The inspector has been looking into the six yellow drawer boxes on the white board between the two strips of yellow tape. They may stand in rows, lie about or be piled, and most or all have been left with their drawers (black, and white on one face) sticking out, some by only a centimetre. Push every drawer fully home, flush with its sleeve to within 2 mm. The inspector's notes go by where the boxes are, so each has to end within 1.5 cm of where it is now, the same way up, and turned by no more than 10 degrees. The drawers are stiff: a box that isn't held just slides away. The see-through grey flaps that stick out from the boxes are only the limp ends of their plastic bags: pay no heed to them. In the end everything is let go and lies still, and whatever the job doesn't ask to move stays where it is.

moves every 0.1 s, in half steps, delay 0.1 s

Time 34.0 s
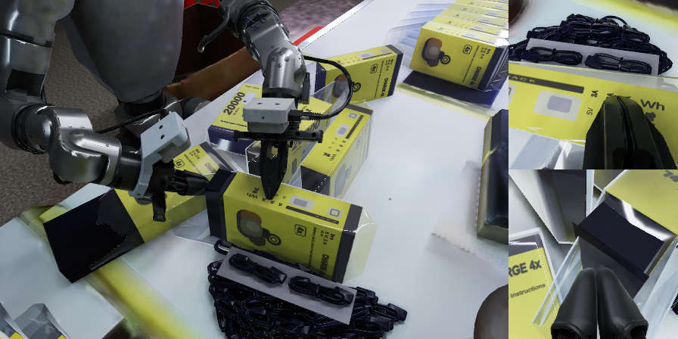C544 R484592336580555523528499404000e413571354 L502585323485565425403506525000e495552399

R534494482495502496500 L499564537523492508500
R531494485495502496500 L499564537523492508500
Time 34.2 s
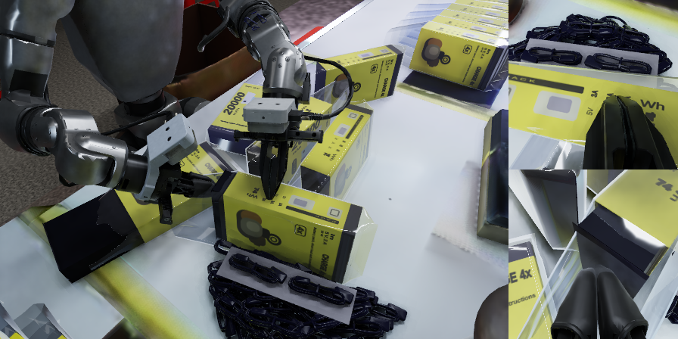C544 R487592335581555523528498404000e415571353 L502585323485565425403507525000e495552399

R525494487495502496500 L499564537523492508500
R523494488495502498500 L499566537525492509500
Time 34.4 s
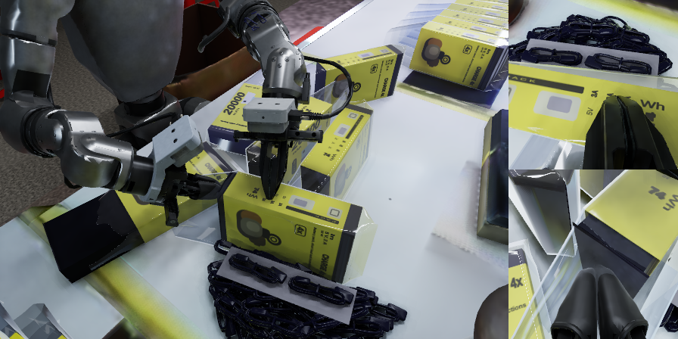C544 R488592334581555523529498404000e416571352 L502585323486564425403507524000e495552399

R523494488 L499564537525494509500
R523494488 L499566537525492509500
